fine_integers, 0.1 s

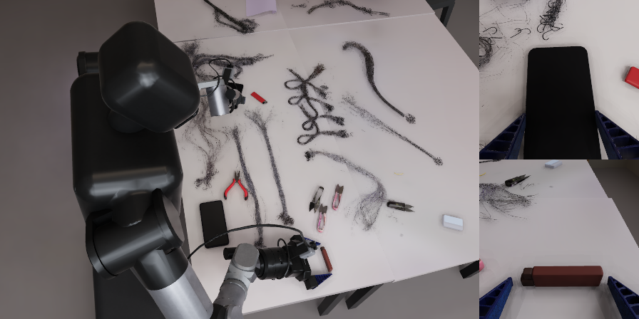R 449 -214 12, 94 -2 -35, -3 -100 0, 98. L 344 512 12, 34 63 -70, 88 -47 0, 72. Camera 97 -516 1165, 15 53 -84, 96 -27 0
44949,-21433,1212,25728,-395,17802,9767,34377,51245,1236,-22072,-13253,-9304,7156

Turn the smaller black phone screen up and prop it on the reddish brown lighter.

44390,-21419,1705,25732,-420,17811,9910,34374,51230,1680,-22079,-13236,-9301,5902
